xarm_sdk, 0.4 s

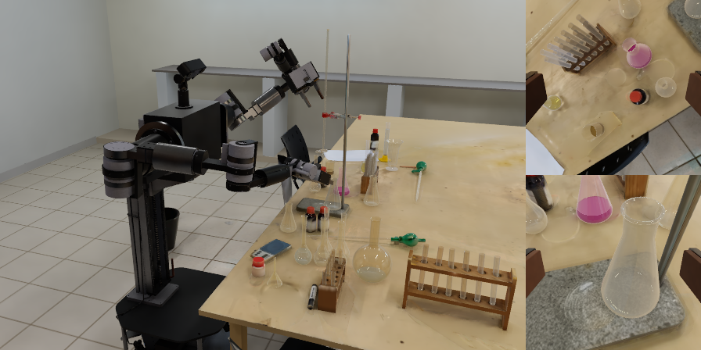R 531 191 157, 25 84 -48, 96 -29 0, 74. L 418 462 435, 54 0 -84, -53 -77 -35, 74. Camera 951 -1674 874, -32 88 -34, 94 35 0
right.set_servo_cartesian([530.6, 190.8, 157.0, -179.7, -61.4, 73.1])
right.set_gripper_position(850)
left.set_servo_cartesian([417.8, 462.1, 435.4, -157.5, -24.7, -44.2])
left.set_gripper_position(850)

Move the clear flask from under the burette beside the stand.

right.set_servo_cartesian([549.2, 192.6, 160.9, -180.5, -63.0, 68.9])
